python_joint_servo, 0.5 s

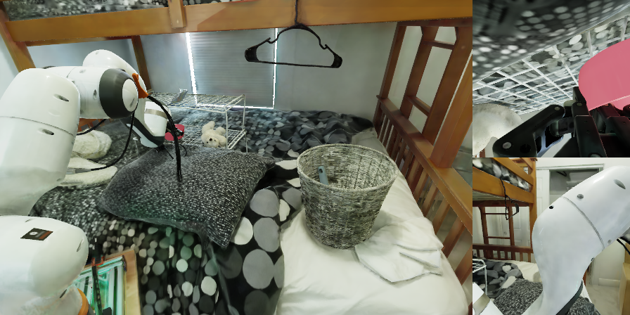R joints 59 44 6 -83 -87 157 115, 396 762 170, 62 48 -62, -44 87 24, 8. Camera 247 -357 623, 32 81 -49, 92 -40 -5
arm.servo_j([1.029, 0.773, 0.101, -1.441, -1.510, 2.740, 2.009])
arm.gripper.move(0.008)

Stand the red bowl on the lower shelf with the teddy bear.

arm.servo_j([1.025, 0.774, 0.103, -1.445, -1.509, 2.748, 2.001])
arm.gripper.move(0.036)
